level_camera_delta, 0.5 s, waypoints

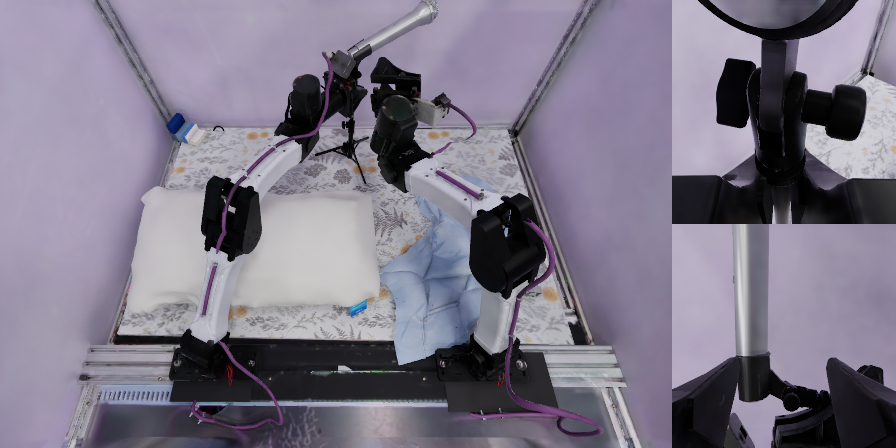R 103 492 670, 26 -14 95, 18 98 10, 67. L 54 581 734, 72 -6 70, 70 2 -72, 7. Camera 855, -2 86 51, 100 2 0

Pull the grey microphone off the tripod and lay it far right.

R500500500500500500499 L500532506498501499493
